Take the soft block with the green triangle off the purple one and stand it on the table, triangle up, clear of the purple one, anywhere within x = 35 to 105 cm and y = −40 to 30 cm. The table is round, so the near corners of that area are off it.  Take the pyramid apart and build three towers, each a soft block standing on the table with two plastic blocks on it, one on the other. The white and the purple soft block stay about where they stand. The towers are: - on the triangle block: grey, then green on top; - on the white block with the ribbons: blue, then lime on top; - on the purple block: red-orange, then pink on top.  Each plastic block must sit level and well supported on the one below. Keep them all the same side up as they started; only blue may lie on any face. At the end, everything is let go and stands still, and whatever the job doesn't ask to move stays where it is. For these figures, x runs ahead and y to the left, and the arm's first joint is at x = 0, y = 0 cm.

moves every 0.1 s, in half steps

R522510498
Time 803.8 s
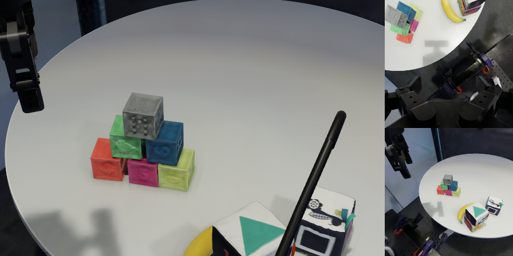C541 R456599373501600503527503404085

R544518495500496500500
R589538491498490500500
R623558487498484502500
R654578483498478502500
R672592481496474502500
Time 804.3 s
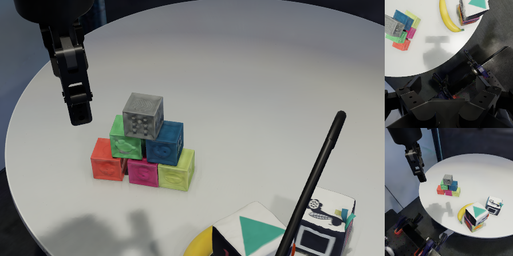C541 R469604372501600503533502406085

R680604479496470502500
R682612478496468502500
R682620478496468502500
R680626477496468502500
R672628479496470502500
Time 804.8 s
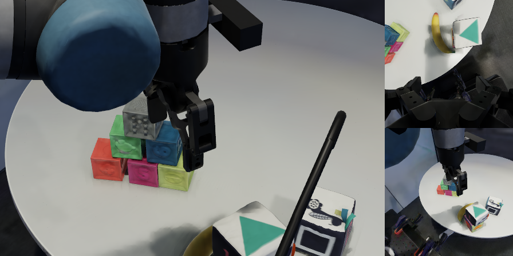C541 R497620370501600501547501412085

R664630480496472502500
R636616482498478502500
R611604484498482502500
R575574490498488502500
R547548493498494500500
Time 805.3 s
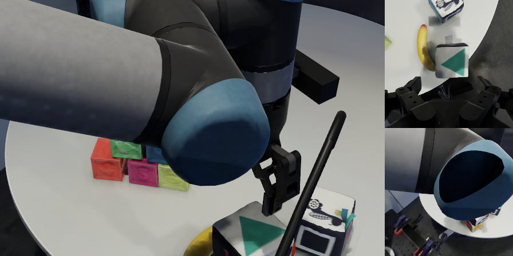C541 R515635368500600500557500418085

R524528496
R512514497
R506508496
R502506496
R500504498
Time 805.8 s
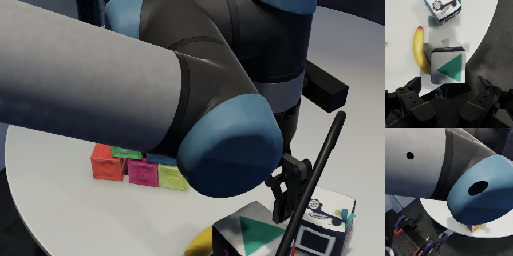C541 R519639367500600500558499418085

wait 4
R500528502502502502500
R502556504502504502500
R502594504
R502624502
R500624502
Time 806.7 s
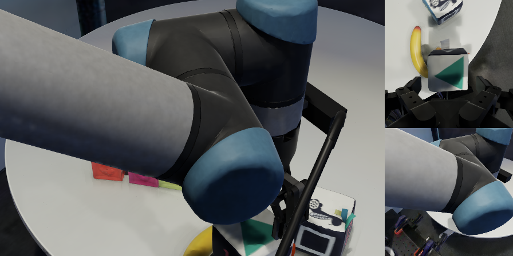C541 R519648367500600500557500418085

R500614500
R498588500
R498568500
R498546500
R498534502
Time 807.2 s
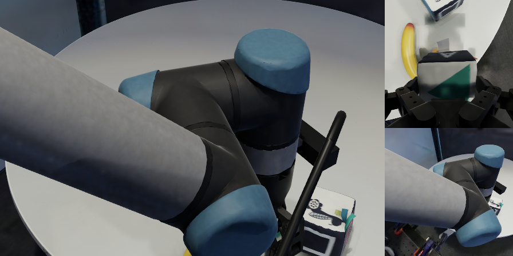C541 R519661367500600500556500417085

R498522502
R498514502
R498508502
R498504502
R498502502500502500460
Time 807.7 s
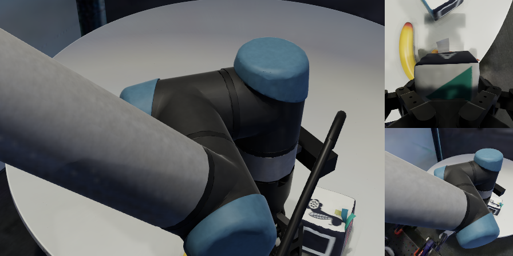C541 R519663367500600500556500417085

R498500500500502500460
R498498500500500500460
hold
R500496500500500500460
R500496500500500500460
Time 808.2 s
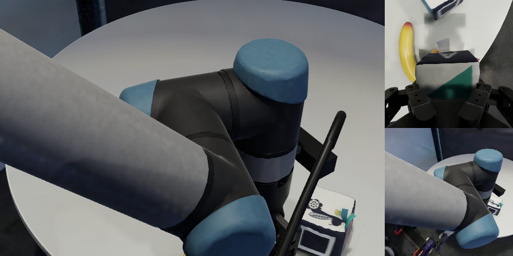C541 R519663367499600500556500417066

R500496500500500500460
R500496500500500500460
R502496500
R502496502
R502498502
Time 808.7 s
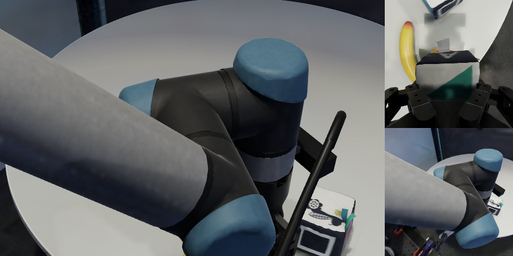C541 R519663367499600500556500417066

R502498502
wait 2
R502476500
R502452500
R501434508
R501424516
R502440552500504500490
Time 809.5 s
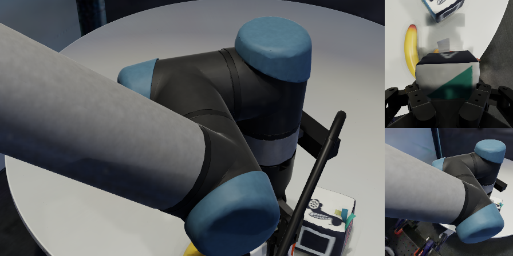C541 R519656368499600500556500417066

R504460585500510500490
R504486629500524500490
R506508661500538500490
R506528683500552500490
R507540697500564500490
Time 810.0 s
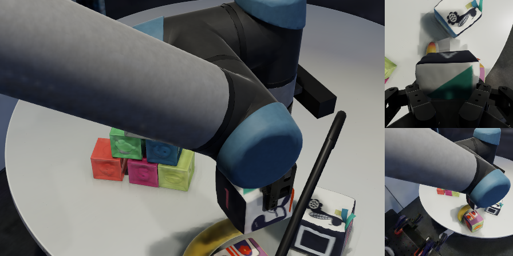C541 R520653387500600500543500410066

R505550703500572502490
R505556705500576502490
R505562705500578502490
R505566705498576502490
R505570699498570502490
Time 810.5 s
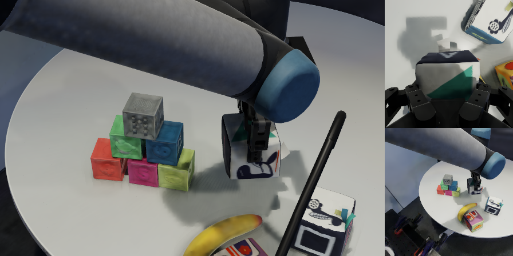C541 R522660418500600501506501400066

R504572693498564502490
R502568663498550502490
R502562635500538502490
R499548590500524502490
R500534554500514500490
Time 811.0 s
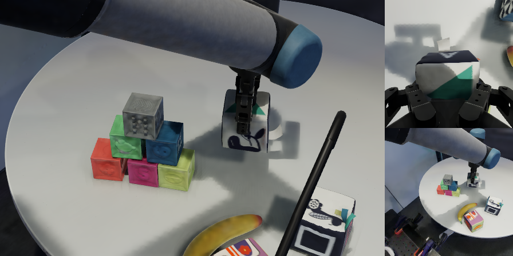C541 R523668441500600501481501402066

R500524528498508500490
R499518512
R500514504
R498512500
R498510500
